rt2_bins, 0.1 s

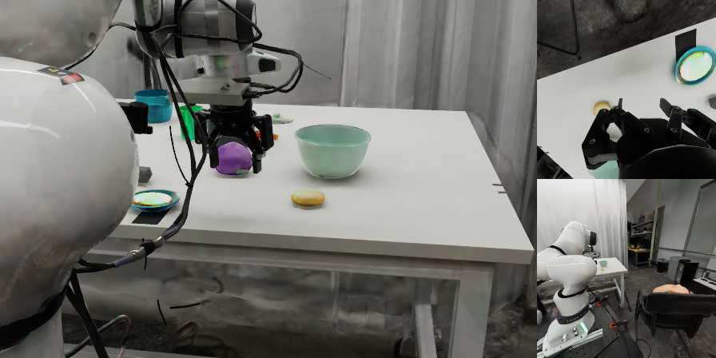R 717 -269 71, 3 -6 -100, 58 81 -3, 81. Camera -411 -131 442, 93 -16 -33, -17 -99 0

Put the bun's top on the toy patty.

0 127 117 127 127 128 125 19
